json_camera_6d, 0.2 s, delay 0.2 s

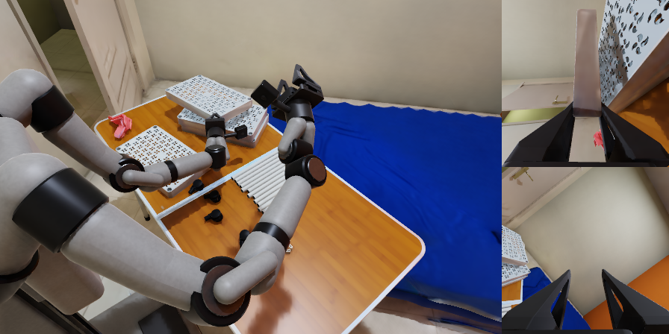R 92 -206 728, -9 -87 48, 56 -44 -71, 51. L -128 -174 1166, -9 -65 75, 1 76 66, 35. Camera 860, 0 -69 -73
{"right": {"position": [0.092, -0.206, 0.728], "rotation": [-0.827, -0.205, -0.524, 0.556, -0.440, -0.705], "gripper": 0.051}, "left": {"position": [-0.128, -0.174, 1.166], "rotation": [0.996, -0.065, 0.061, 0.009, 0.755, 0.656], "gripper": 0.035}}

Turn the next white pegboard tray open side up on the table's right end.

{"right": {"position": [0.126, -0.194, 0.677], "rotation": [-0.834, -0.125, -0.538, 0.552, -0.222, -0.804], "gripper": 0.054}, "left": {"position": [-0.128, -0.174, 1.166], "rotation": [0.996, -0.065, 0.062, 0.008, 0.754, 0.656], "gripper": 0.000}}
